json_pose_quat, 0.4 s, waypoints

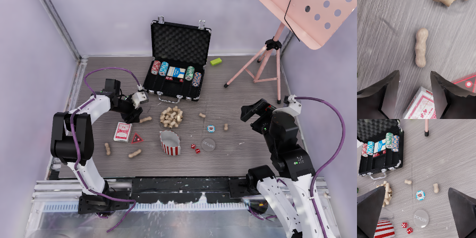R 213 -292 262, 93 -11 -34, -28 -82 -50, 89. L 367 165 55, 18 -61 -77, -96 -29 1, 45. Camera -154 18 955, 47 -4 -88, -10 -99 0
{"right": {"position": [0.213, -0.292, 0.262], "rotation": [0.124, -0.774, 0.271, -0.559], "gripper": 0.089}, "left": {"position": [0.367, 0.165, 0.055], "rotation": [0.203, 0.758, -0.559, 0.268], "gripper": 0.045}}

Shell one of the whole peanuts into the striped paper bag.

{"left": {"position": [0.365, 0.156, 0.060], "rotation": [0.222, 0.742, -0.570, 0.272], "gripper": 0.044}}
